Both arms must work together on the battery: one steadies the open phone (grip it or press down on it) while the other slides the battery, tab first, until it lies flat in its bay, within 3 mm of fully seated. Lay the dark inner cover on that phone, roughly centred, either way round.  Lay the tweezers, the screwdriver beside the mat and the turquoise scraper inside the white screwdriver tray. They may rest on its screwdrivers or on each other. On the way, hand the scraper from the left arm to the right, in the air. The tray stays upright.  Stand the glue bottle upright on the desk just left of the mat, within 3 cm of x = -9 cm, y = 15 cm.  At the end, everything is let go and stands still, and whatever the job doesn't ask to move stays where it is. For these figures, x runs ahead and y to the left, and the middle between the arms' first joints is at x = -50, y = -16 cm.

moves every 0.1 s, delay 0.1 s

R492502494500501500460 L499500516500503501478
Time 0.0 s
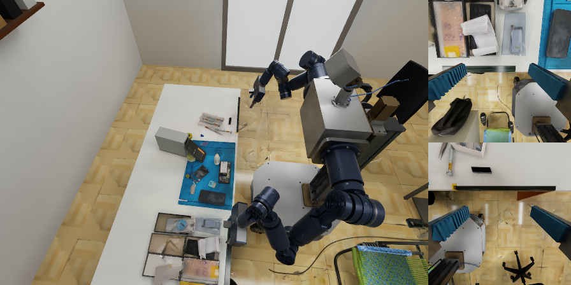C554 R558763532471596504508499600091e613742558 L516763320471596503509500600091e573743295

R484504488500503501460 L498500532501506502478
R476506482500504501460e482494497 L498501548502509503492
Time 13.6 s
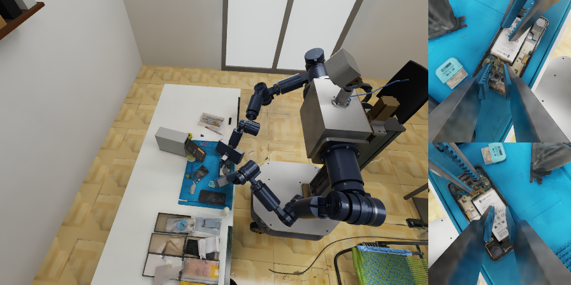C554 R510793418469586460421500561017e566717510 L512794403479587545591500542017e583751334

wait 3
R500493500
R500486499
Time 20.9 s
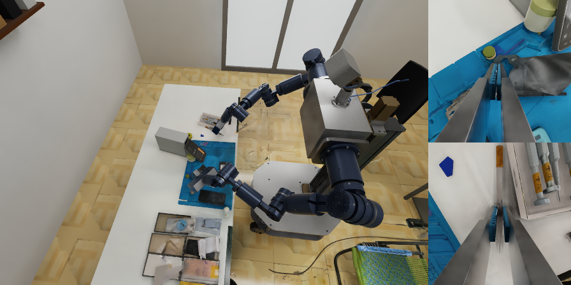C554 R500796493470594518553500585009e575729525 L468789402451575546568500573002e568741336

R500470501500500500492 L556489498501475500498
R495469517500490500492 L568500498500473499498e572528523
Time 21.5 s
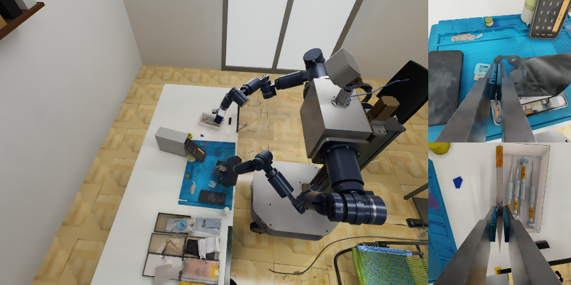C554 R497784508467594508521499598009e577724542 L503784402435574516521497598002e603752349

R495518526500487500492e514507515 L518523500500495500498e502509481
R499519510500494500492 L505518498
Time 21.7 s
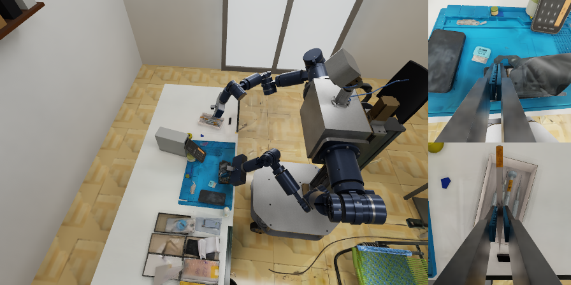C554 R495786516466594503507499600009e580724549 L510787402434574510512497599002e609753349

R500514504 L502508500
R500507500 L500503500
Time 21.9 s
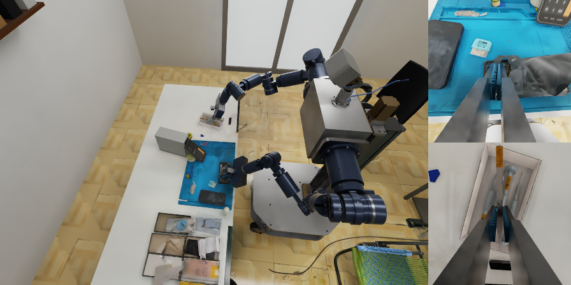C554 R495789518466594502504499600009e581725550 L511790402434574510512497599002e608754347

Le496501496
Le496501496
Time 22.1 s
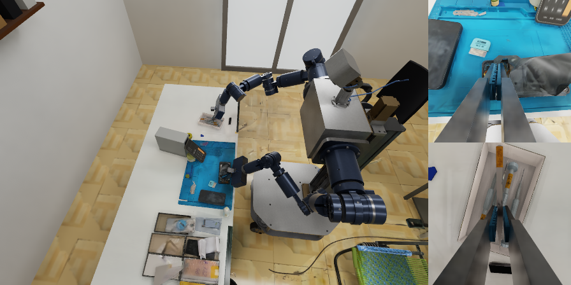C554 R495790518466594502504499600009e582726549 L511790402434574510512497599002e608754347

hold
hold
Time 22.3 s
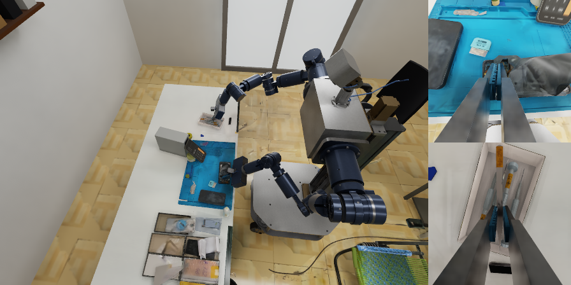C554 R495791518466594502504499600009e582726549 L511790402434574510512497599002e608754346

hold
R500500500500500500518 L500499499500500500514
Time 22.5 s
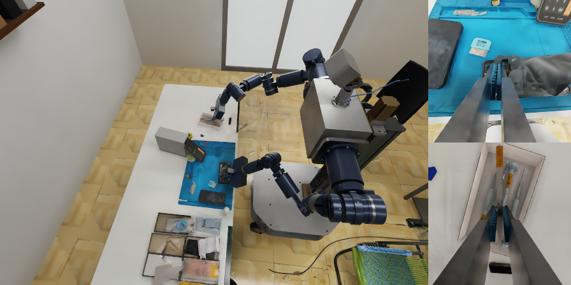C554 R495791518466594502504499600009e582726549 L511790402434574510512497599002e608754346

R500500500500500500518 L500500498500500500514
R500482497500500500509 L500495499500500500506
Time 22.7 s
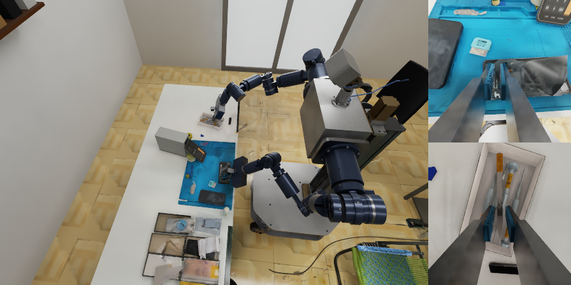C554 R495791518466594502504499600021e581725549 L511790401434574510512497599012e608755346

R501465495 L500489500
R503460473489499497500 L500478500e489498502
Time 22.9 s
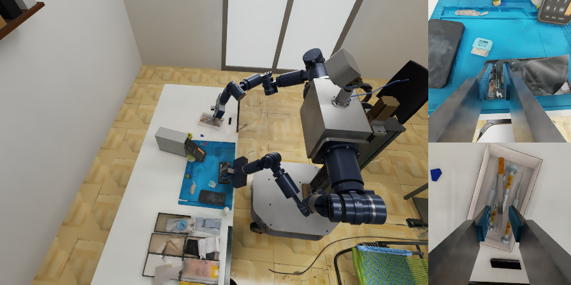C554 R495786517466594502504499600026e580724550 L511789401434574509512498599015e607754346

R506462452478498494500 L499469500e486497504
R508465442474497493500 L493474496497505491500
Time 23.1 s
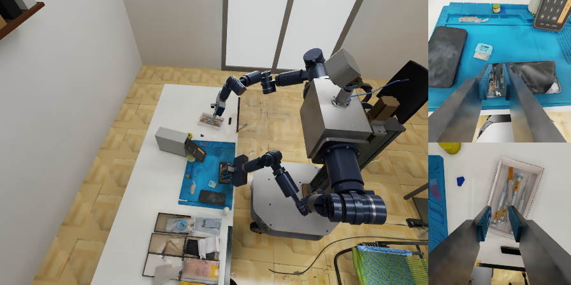C554 R496778509469595491504510599026e578722549 L511784401434574509511498599015e605754347

R509468440474497492500e491502483 L488483491494509481500
R508469439474498492500e491505478 L484488488493510476500
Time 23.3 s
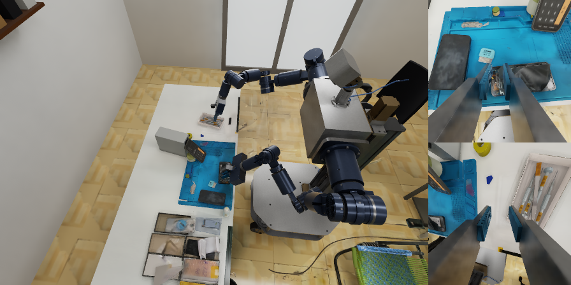C554 R498771497475593473503529596026e576721547 L510780399442581510517500599016e598751350

R509470437474498493500 L483492486492511474500e424464504
R509470437475497493500 L483494488493511475500e423459493
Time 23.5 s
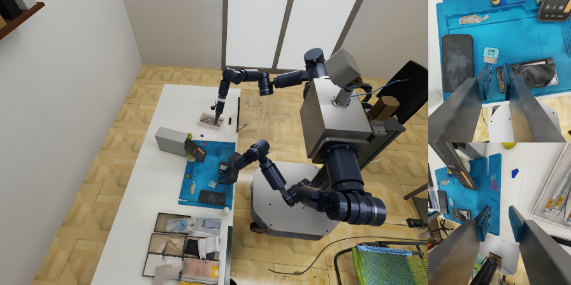C554 R500764484481587455504547588026e575722543 L507779397459591509525501597016e585744354

R509470438475497492500 L482494485492511477500
R505488439480498494500 L488503491496507486500
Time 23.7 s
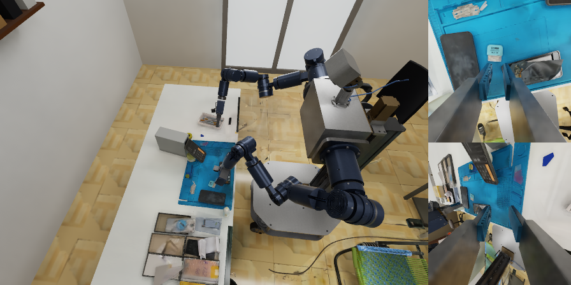C554 R502758471487578439506562579026e573723539 L503778393478597506533502594015e570736353

R502507440486499496500 L492511496499502495500e481490487
R500518454493499498500 L498514499e489500485
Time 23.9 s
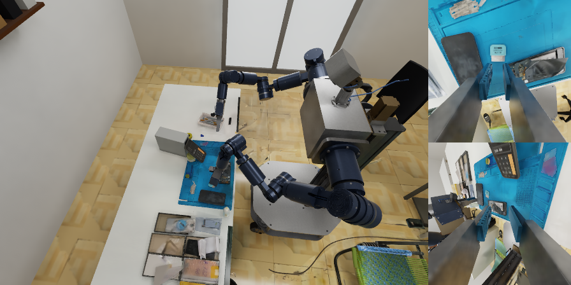C554 R503756459490570429507571570026e572724534 L501779392486599505537501593015e564730352

R498520469 L499510498
R499512486 L500505500
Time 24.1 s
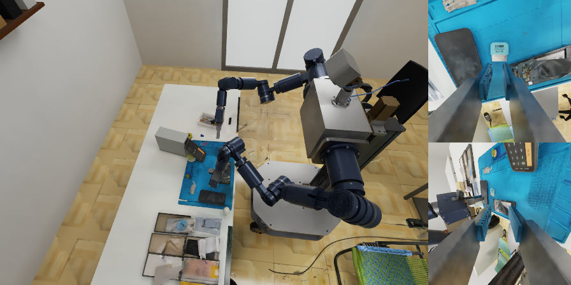C554 R503760450492567426507574567026e572726529 L501782392487599504537501593015e562730349

R500503496e501504493
Re501503495
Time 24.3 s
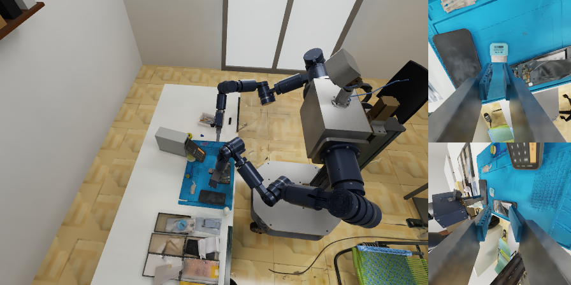C554 R503762448492567426507574567026e572726526 L501783392487599505537501593015e562731349

hold
hold
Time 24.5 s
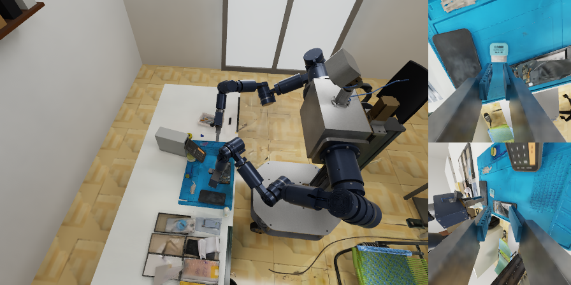C554 R502762448491567426507574567026e573727526 L501783392487599504537501593015e562731349

hold
L489510506500500500535
